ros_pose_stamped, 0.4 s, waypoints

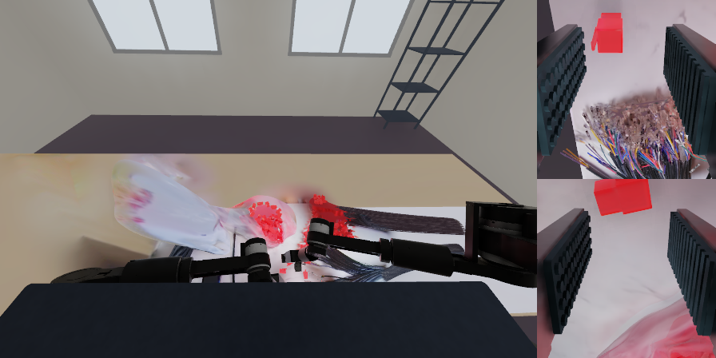R 405 -122 53, 29 9 -95, -9 99 6, 36. L 232 -85 87, 1 -28 -96, 100 4 0, 36. Base. Camera 105 -2 893, 70 -2 -72, -1 -100 2
right_pose: {position: {x: 0.4048, y: -0.1222, z: 0.0533}, orientation: {x: -0.038, y: 0.988, z: 0.038, w: 0.146}}
right_gripper: {position: 0.0362}
left_pose: {position: {x: 0.2321, y: -0.0849, z: 0.0875}, orientation: {x: 0.684, y: 0.716, z: -0.096, w: 0.102}}
left_gripper: {position: 0.0357}
base: {forward: 0.0000, left: 0.0000, turn_left: 0.000}

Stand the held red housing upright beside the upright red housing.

right_pose: {position: {x: 0.4032, y: -0.1180, z: 0.0603}, orientation: {x: 0.095, y: 0.988, z: 0.043, w: 0.113}}
right_gripper: {position: 0.0368}
left_pose: {position: {x: 0.2378, y: -0.0795, z: 0.0880}, orientation: {x: 0.684, y: 0.710, z: -0.117, w: 0.121}}
left_gripper: {position: 0.0373}
base: {forward: -0.0002, left: -0.0001, turn_left: 0.000}
